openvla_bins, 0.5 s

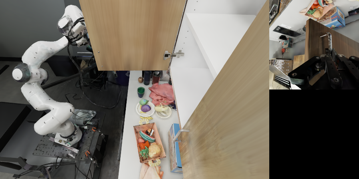R -197 -213 802, 55 84 1, 75 -49 45, 9. Camera 1057, 0 -65 -76

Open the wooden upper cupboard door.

134 100 152 128 138 139 0
